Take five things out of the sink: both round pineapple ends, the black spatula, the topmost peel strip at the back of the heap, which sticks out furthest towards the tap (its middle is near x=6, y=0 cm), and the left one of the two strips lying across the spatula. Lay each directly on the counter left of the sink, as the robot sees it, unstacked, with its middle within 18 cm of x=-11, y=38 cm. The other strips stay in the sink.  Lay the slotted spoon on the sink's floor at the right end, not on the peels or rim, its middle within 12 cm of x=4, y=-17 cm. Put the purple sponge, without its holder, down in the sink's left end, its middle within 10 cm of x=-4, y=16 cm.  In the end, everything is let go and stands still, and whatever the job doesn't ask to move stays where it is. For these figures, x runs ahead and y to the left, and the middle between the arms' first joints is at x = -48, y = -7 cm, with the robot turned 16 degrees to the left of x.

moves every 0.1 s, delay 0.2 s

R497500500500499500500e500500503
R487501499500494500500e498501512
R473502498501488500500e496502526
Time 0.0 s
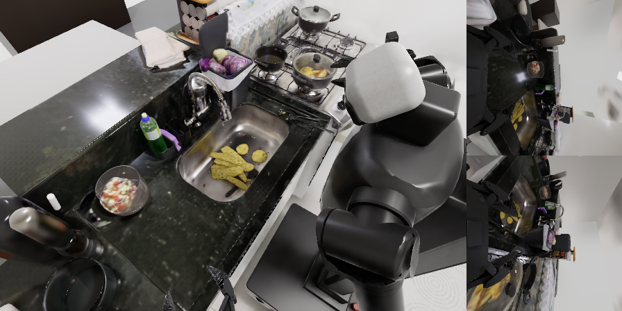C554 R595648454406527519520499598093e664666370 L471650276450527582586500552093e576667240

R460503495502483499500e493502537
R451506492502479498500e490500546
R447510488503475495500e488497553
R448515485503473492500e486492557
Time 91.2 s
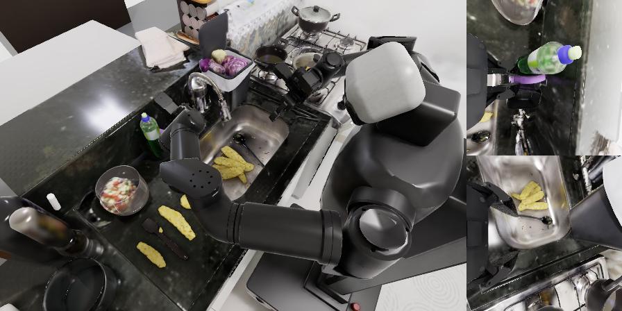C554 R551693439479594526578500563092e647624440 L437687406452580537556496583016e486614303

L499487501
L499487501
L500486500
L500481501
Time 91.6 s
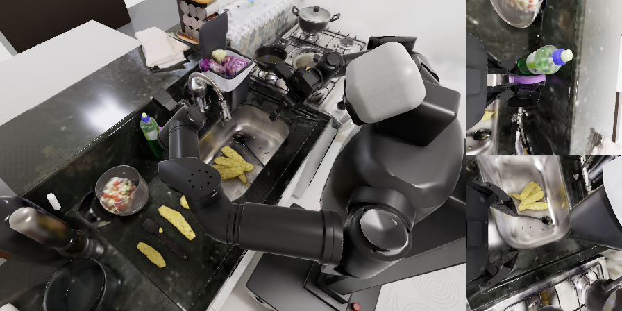C554 R551693439479594526578500563092e647624440 L437684406452580536556496583016e485612302

L500481500
L500481500
L500481500
L500481501
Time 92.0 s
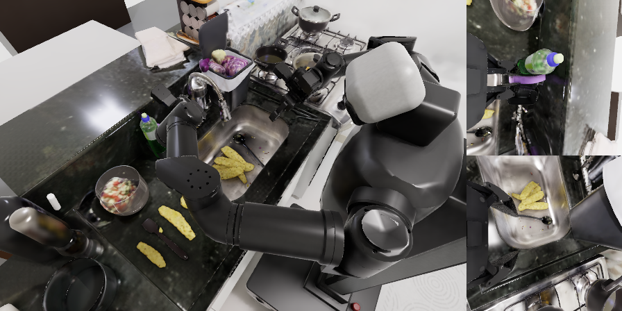C554 R551693439479594526578500563092e647624440 L438677406452580536556496583016e485609302

L499487501
L499493501
L499497500
L499498500
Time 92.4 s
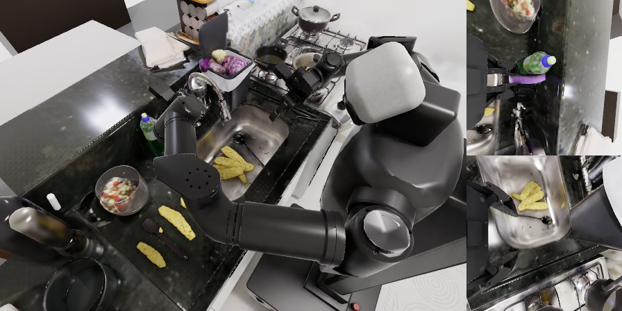C554 R551693439479594526578500563092e647624440 L437673406452580537556496583016e485608301

L499498500
L499498500
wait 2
L503500499e500500499
L512501497e498502494
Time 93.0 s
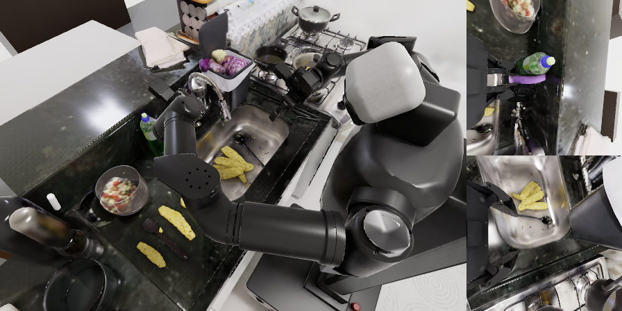C554 R551693439479594526578500563092e647624440 L437673406452579537556496583016e484608301

L523502493499499500490e497504488
L536504488e496507482
L545505483499499500490e496509478
L550504477498499499490e496509476
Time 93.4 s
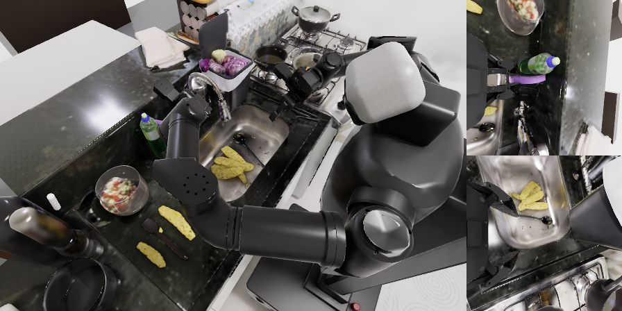C554 R551693439479594526578500563092e647624440 L447673401450579535554497584016e483609295

L552504474498499498490e497508477
L547502474498499497490e498507478
L540503476498500497490e499506483
L525502484e500504489
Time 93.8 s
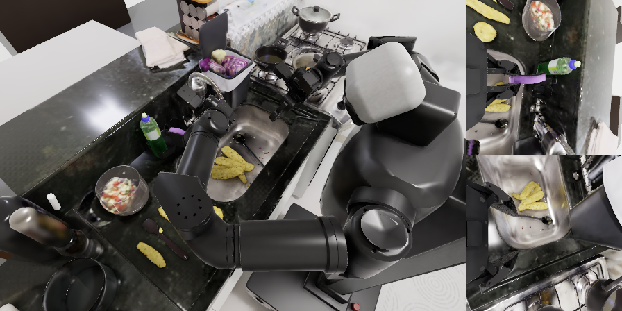C554 R551693439479594526578500563092e647624440 L465673390451582531552498586016e482611288

L511502493e500502495
L503501498
L502501500
L501501500
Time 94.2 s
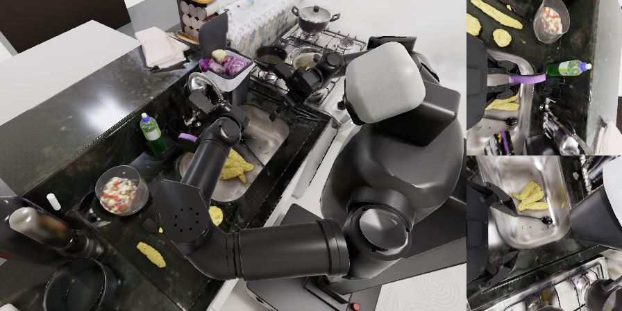C554 R551693439479594526578500563092e647624440 L469673388452582531552498585016e482613285

L501502500
L501502500
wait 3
L500508499500498500490e501505502
L499529497499494500490e503518505
L501557492499490501490e507535508
L507579485499487501490e512548507
L518590478499486500490e517556505
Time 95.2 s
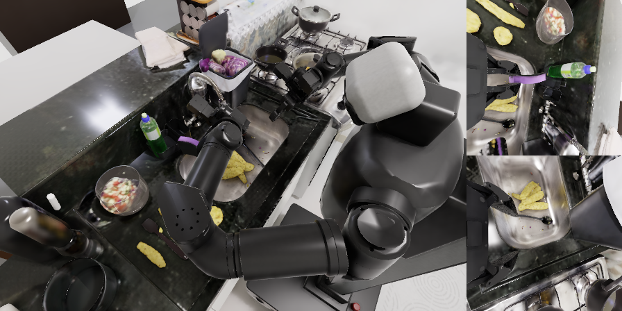C554 R551693439479594526578500563092e647624440 L467683387448581528544498590016e484620286

L529588475500487500490e522557503
L536578475500490500490e525552501
L536561478500493499490e523541499
L526538485500495499490e516526499
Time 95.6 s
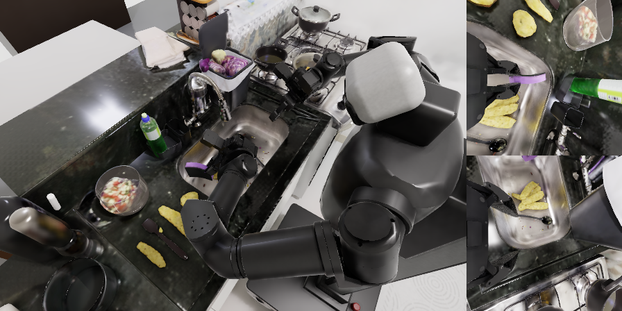C554 R551693439479594526578500563092e647624440 L475715378442579519527497596016e490638287

L512516493e507511499
L503504499
hold
hold
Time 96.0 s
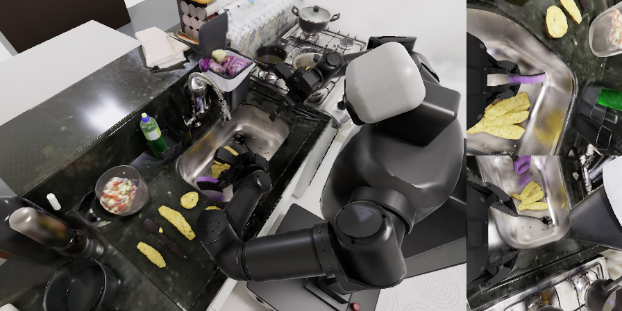C554 R551693439479594526578500563092e647624440 L482724375442580517523496597016e495647287

hold
L498506499
L498512499501500500490
L499511499
L500511499
L500511500
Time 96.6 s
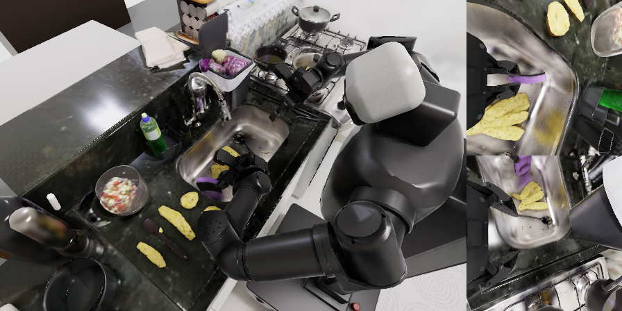C554 R551693439479594526578500563092e647624440 L481727374442580517523495597016e496648287

L501510499e499498505
L500508499e498496505
L499503501500501500537
L499501501500501500537
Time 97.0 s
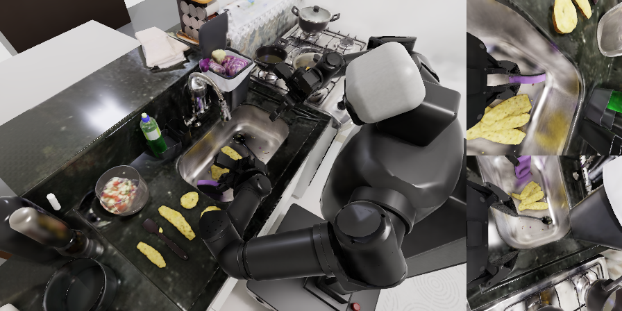C554 R551693439479594526578500563092e647624440 L482731374442580518523495597018e496649287

L499499500500500500531
L499500499499500500514
hold
hold
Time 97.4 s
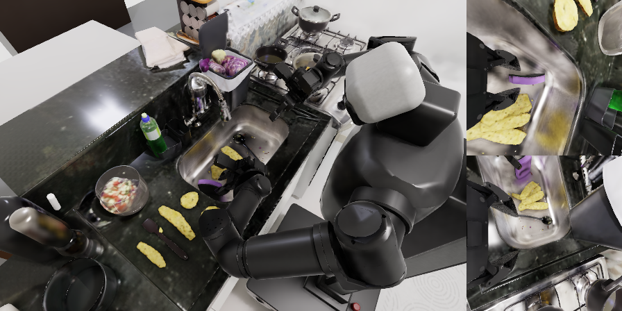C554 R551693439479594526578500563092e647624440 L482731374442580518523495597050e496648288

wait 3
L499494501
L499488502
L499489503
L498489502501500500540
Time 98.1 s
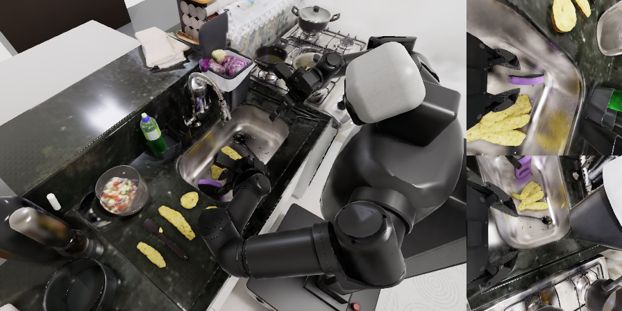C554 R551693439479594526578500563092e647624440 L481729375442580517524496597051e495647288

L498487501501500500540
L497484503501500500532e492487503
L497484503500500500514e492486505
L497484503
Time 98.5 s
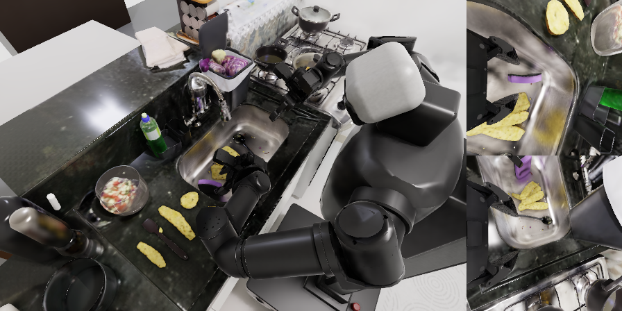C554 R551693439479594526578500563092e647624440 L481725375443580517523495597088e494645288

L500491502
L500497500
hold
hold
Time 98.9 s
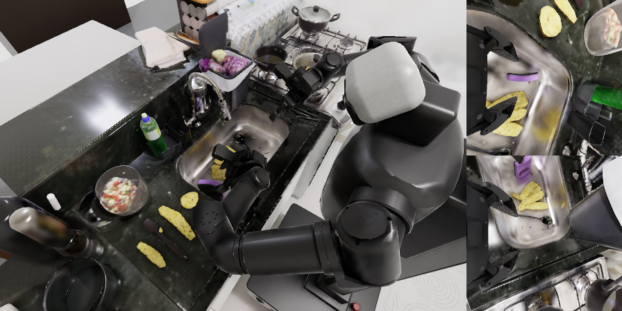C554 R551693439479594526578500563092e647624440 L480721376442580518524496597092e491641288

hold
L498494497499500499500e497495496
L496478490497503495500e488480486
L495456483495506492500e480462473
L498436478496510491500e479451463
L508429477497513491500e484449459
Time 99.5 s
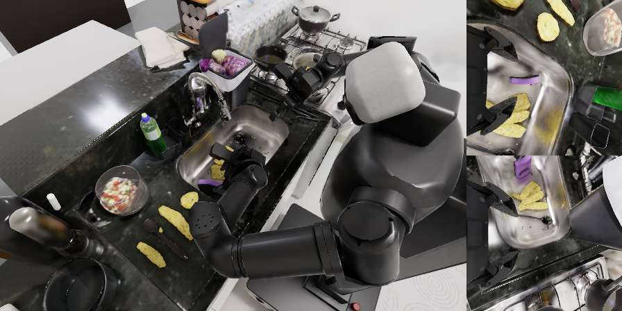C554 R551693439479594526578500563092e647624440 L480715371449585515528500596092e488634283

L514436477499512493500e490456462
L511455485500509496500e496471475
L505480494500504499500e499488489
L500494500
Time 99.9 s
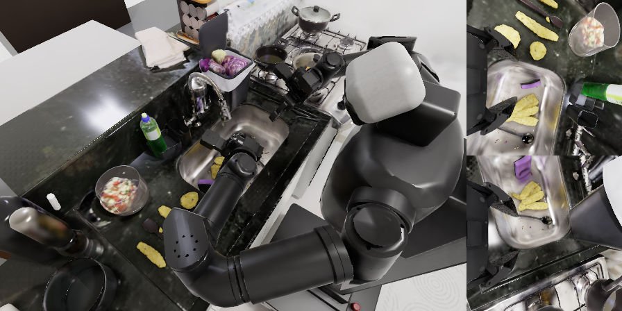C554 R551693439479594526578500563092e647624440 L485692362462591518543500590092e483620272

hold
hold
hold
hold
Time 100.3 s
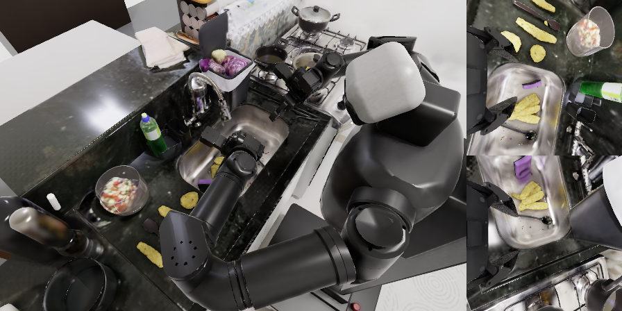C554 R551693439479594526578500563092e647624440 L485690362462591518544500590092e482617270

hold
hold
hold
hold
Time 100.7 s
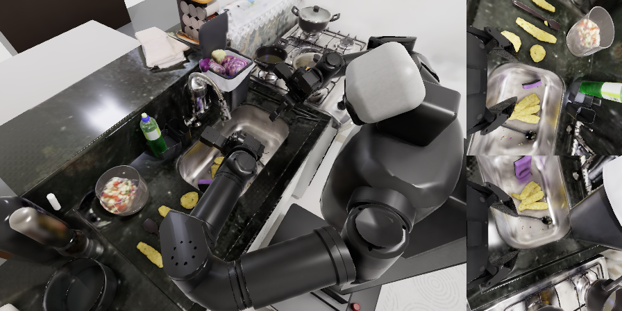C554 R551693439479594526578500563092e647624440 L485690362462591518544500590092e482617270

hold
hold
hold
hold
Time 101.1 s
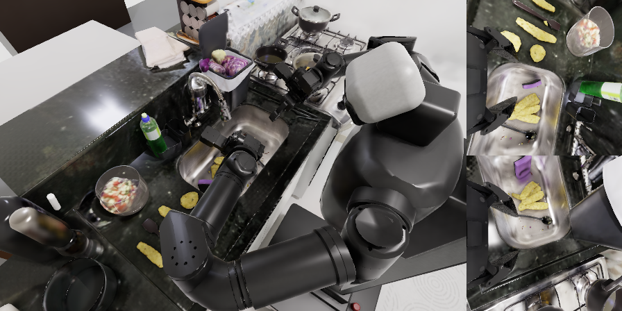C554 R551693439479594526578500563092e647624440 L485690362462591518544500590092e482617270

hold
hold
hold
hold
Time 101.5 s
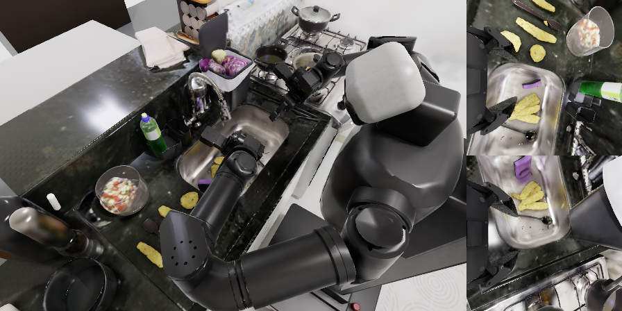C554 R551693439479594526578500563092e647624440 L485690362462591518544500590092e482617270

done
